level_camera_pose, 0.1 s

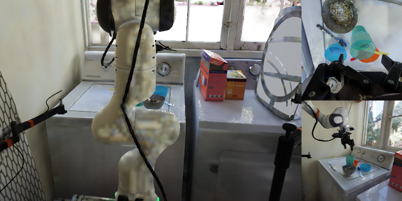R -52 367 1351, -2 94 34, -100 0 -4, 88. Camera 578, 0 37 93, 100 0 0
R487592588498594534400500496088

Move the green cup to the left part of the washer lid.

R490596591499594534400500497048
